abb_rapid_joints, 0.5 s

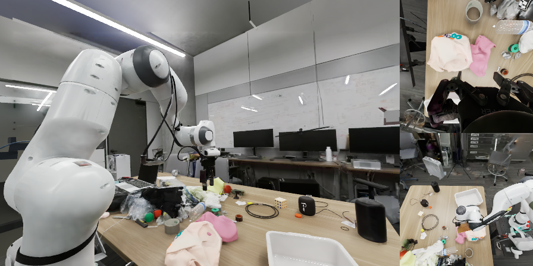R joints 6 18 -1 -112 -1 129 85, 603 54 257, -1 0 -100, 98 18 -1, 84. Camera -87 -398 519, 81 58 3, 58 -81 -5
MoveAbsJ [5.8,17.9,-0.7,-112.3,-0.7,128.7,84.7], vmax, fine, tool0;
g_MoveTo 84.0;

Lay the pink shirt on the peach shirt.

MoveAbsJ [6.2,18.8,-1.1,-111.5,-0.7,129.1,85.0], vmax, fine, tool0;
g_MoveTo 84.2;
